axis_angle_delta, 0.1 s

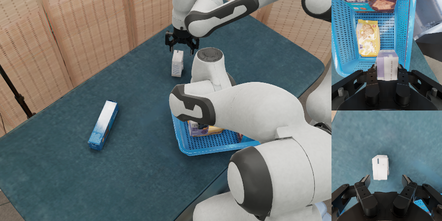R 625 -159 148, 0 0 -100, -80 -59 0, 73. L 320 56 190, 0 0 -100, -83 56 0, 37. Camera -54 565 1174, 41 -38 -83, -68 -73 0

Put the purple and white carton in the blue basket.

right position: 2.2 -0.1 -0.5; rotation: -0.60 0.65 -0.48 0.5; gripper: 7.3
left position: -0.2 -0.1 0.2; rotation: -0.73 -0.67 0.16 0.3; gripper: 2.7
